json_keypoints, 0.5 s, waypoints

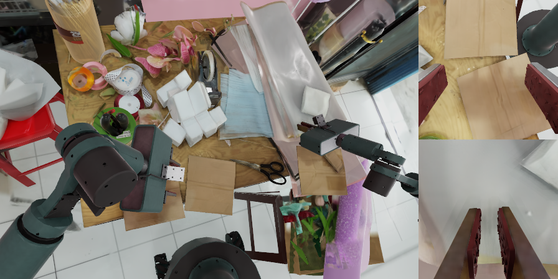R 545 -305 42, 58 11 -81, 18 -98 -1, 11. L 462 154 149, -17 -48 -86, -94 34 0, 57. Camera 407 221 721, 21 -28 -94, -24 -94 23
{"right": {"points": [476.2, -318.2, 138.7, 542.5, -289.2, 41.8, 548.2, -319.9, 41.5]}, "left": {"points": [482.1, 210.9, 252.8, 425.3, 167.2, 149.1, 497.9, 140.5, 149.4]}}

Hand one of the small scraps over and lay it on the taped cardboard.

{"right": {"points": [478.0, -289.9, 138.6, 546.0, -265.1, 41.7, 549.7, -295.3, 41.3]}, "left": {"points": [482.1, 210.9, 252.8, 425.6, 167.1, 149.1, 497.6, 140.7, 149.4]}}
